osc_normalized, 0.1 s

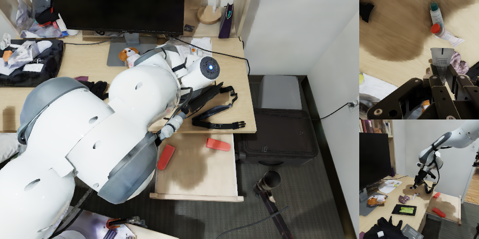R 676 -176 103, 29 37 -88, -81 58 -3, 16. Camera 136 -326 928, 43 11 -89, 25 -97 0

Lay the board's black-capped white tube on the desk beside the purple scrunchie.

[0.078, 0.049, -0.009, 0.006, 0.005, 0.009, 0.99]
